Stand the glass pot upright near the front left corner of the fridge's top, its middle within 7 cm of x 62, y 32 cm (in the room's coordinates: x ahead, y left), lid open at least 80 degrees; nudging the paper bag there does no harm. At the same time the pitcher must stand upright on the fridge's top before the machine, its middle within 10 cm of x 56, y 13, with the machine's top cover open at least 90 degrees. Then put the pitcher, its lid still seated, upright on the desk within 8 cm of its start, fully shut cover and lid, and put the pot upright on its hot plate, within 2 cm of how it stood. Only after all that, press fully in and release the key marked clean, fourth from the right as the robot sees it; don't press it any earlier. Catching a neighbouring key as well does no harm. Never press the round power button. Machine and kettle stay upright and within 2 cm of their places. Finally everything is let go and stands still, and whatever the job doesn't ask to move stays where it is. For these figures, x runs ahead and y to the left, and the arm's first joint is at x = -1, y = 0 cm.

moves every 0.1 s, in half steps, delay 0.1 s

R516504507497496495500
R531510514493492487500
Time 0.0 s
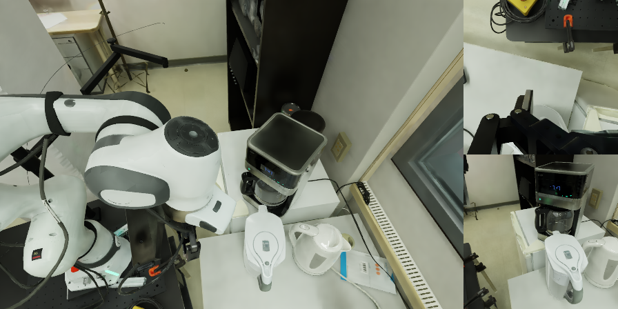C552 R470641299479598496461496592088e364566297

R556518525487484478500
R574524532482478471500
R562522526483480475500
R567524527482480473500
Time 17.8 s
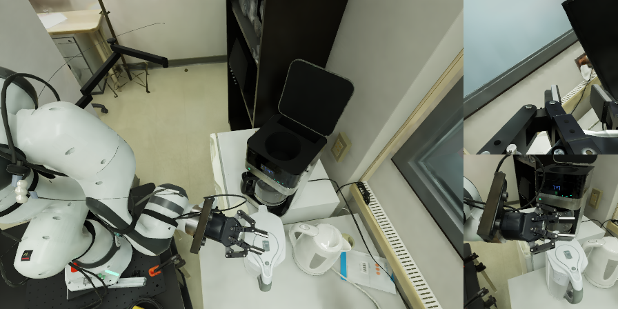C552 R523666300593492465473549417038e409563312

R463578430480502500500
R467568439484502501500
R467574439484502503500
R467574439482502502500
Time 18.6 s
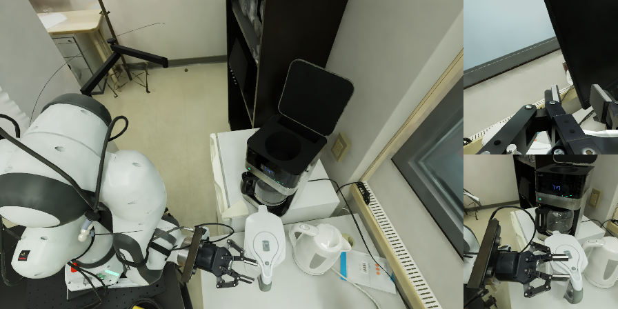C552 R516683286594485469475534409038e434573308

R471578465477496517500
R473578477477494519500
R471580487476490525500
R470578494479488529500e539550594
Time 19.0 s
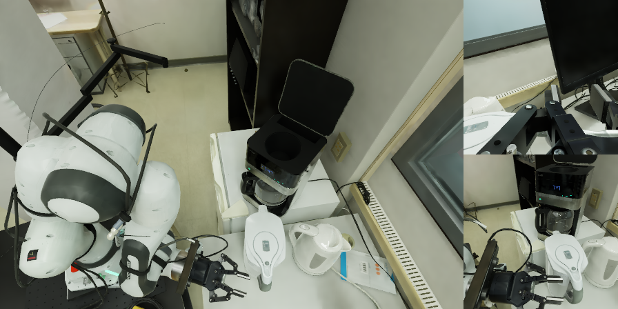C552 R512694280595490471474521406038e444581314

R477562496484490524500e524540587
R480556504489492527500
R480552504491496528500
R482546500493498528500
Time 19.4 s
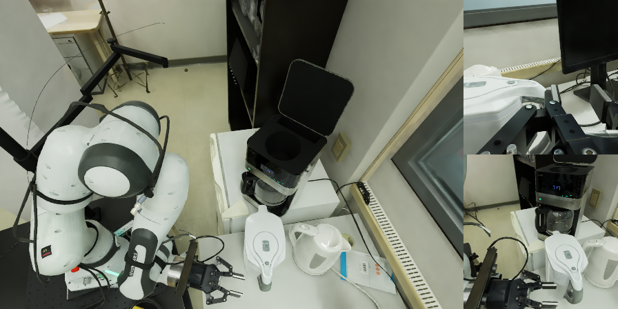C552 R509702282598499479479510403038e448586326

R482540500495500525500e479502559
R480536502496500523500
R480534502496500521500
R477530496498502521500e478502545
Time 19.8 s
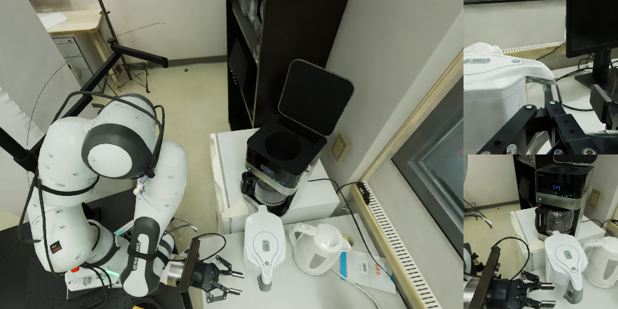C552 R508707284598509482482504402038e445587335

R476530493498502521500e477504549
R477528496498500521500
R476524495497502517500
R478520490498504513500
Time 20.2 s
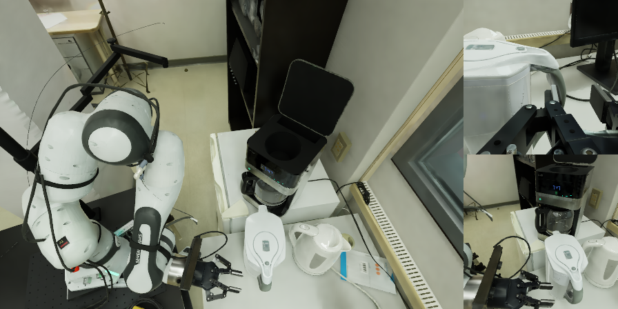C552 R508709285598515484483501401038e442587341

R477516486500506508500e495506517
R478514480501508506500e498506511
R480512480501508506500
R479512478499508506500
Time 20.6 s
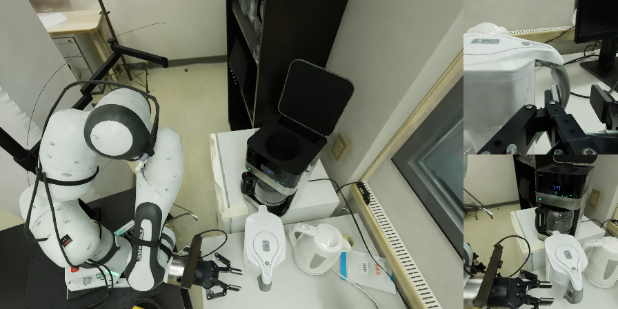C552 R508710286597517485485501401038e441588344

R482508481499508504500
R487502488500506502500
R493500495
hold
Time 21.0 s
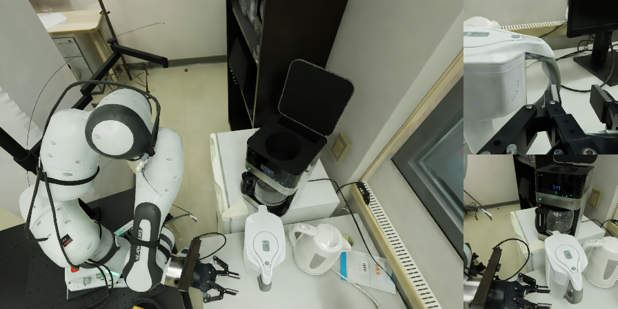C552 R506711284597519482482500402038e441588345

hold
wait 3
R515506501500496500500
R529514502500492500500
R554528503500486500500e524582569
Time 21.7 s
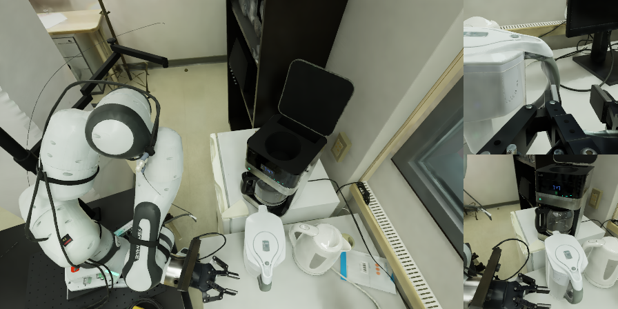C552 R506711284597519482482501402038e441590347

R576542503500478500500e530626600
R589554505498474500500
R589562505496472503500
R567556501496478503500e520650590
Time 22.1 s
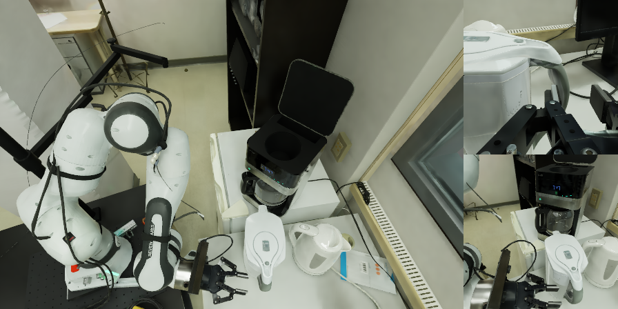C552 R516714285598516489489502401038e443600355

R561546498497482505500e509630576
R555536497496486503500
R544526497496490503500
R540520494496494503500e491578545
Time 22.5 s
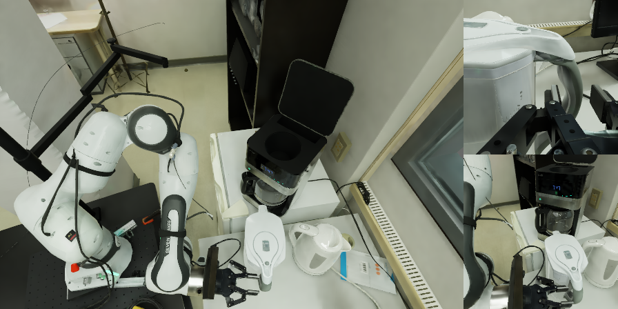C552 R524718285598517496496501400038e444614364

R535516493e485574546
R532514496
R528518498
R525518495e478578541
